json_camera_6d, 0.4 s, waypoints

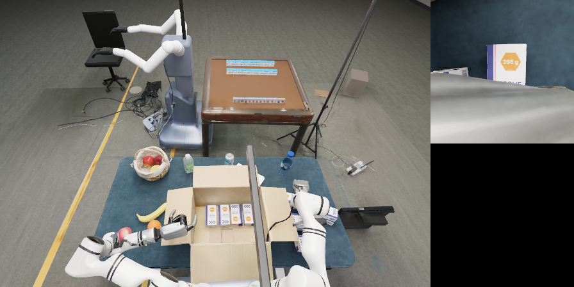R 457 300 1302, -26 71 65, 19 -62 76, 83, tips -28 80 131, -43 150 141, -39 72 81, -50 83 67, -67 79 58. L -137 315 1011, 24 -26 94, 96 18 -19, 87, tips 27 74 134, 48 149 144, 39 75 76, 52 82 65, 66 79 53. Camera 1277, 1 -66 -75
{"right": {"position": [0.457, 0.300, 1.302], "rotation": [-0.946, -0.324, -0.025, 0.194, -0.625, 0.756], "gripper": 0.083, "thumb": [-0.028, 0.080, 0.131], "index": [-0.043, 0.150, 0.141], "middle": [-0.039, 0.072, 0.081], "ring": [-0.050, 0.083, 0.067], "little": [-0.067, 0.079, 0.058]}, "left": {"position": [-0.137, 0.315, 1.011], "rotation": [0.122, -0.948, -0.294, 0.964, 0.184, -0.193], "gripper": 0.087, "thumb": [0.027, 0.074, 0.134], "index": [0.048, 0.149, 0.144], "middle": [0.039, 0.075, 0.076], "ring": [0.052, 0.082, 0.065], "little": [0.066, 0.079, 0.053]}}

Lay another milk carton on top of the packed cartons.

{"right": {"position": [0.457, 0.326, 1.331], "rotation": [-0.944, -0.329, -0.020, 0.201, -0.624, 0.755], "gripper": 0.089, "thumb": [-0.028, 0.080, 0.131], "index": [-0.043, 0.150, 0.141], "middle": [-0.039, 0.072, 0.081], "ring": [-0.050, 0.083, 0.067], "little": [-0.067, 0.079, 0.058]}, "left": {"position": [-0.136, 0.314, 1.011], "rotation": [0.121, -0.948, -0.293, 0.964, 0.183, -0.193], "gripper": 0.094, "thumb": [0.027, 0.075, 0.133], "index": [0.048, 0.149, 0.144], "middle": [0.039, 0.075, 0.076], "ring": [0.052, 0.082, 0.065], "little": [0.066, 0.079, 0.053]}}
